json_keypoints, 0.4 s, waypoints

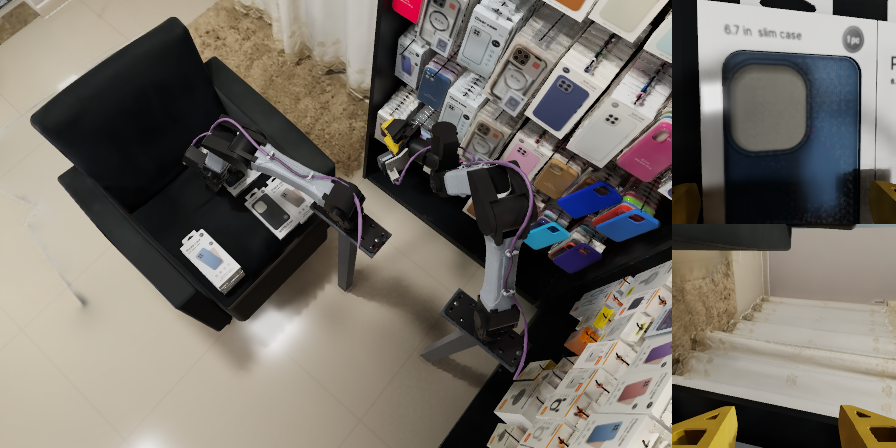R 226 277 374, -1 96 -28, -1 28 96, 44. L -53 699 28, 28 38 -88, 96 -7 27, 74. Camera -346 -40 1473, 26 22 -94, 65 -76 0
{"right": {"points": [227.4, 162.3, 408.6, 226.7, 268.2, 343.6, 226.1, 286.5, 405.4]}, "left": {"points": [-87.0, 653.9, 134.1, -8.5, 695.4, 40.8, -98.4, 702.4, 15.3]}}

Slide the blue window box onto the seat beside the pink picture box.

{"right": {"points": [226.9, 162.3, 407.9, 226.7, 268.5, 343.1, 225.7, 286.7, 406.0]}, "left": {"points": [-93.1, 669.1, 154.2, -14.7, 710.3, 60.8, -104.2, 716.9, 35.2]}}
